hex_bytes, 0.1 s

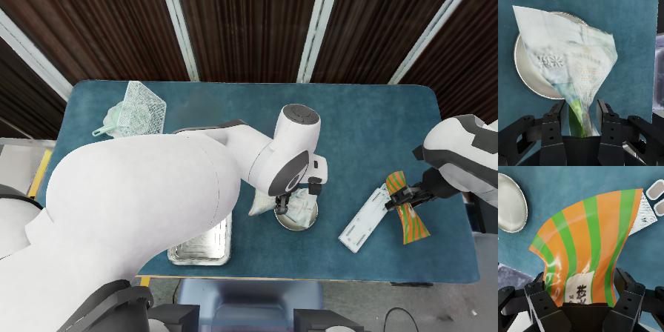R 392 688 161, -29 93 -21, 93 33 16, 71. L 84 740 178, -3 96 -28, -12 -28 -95, 36. Camera 831, 0 93 36, 100 0 0

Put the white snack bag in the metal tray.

82678782F8008008002B478F8207F98087CF8A0916
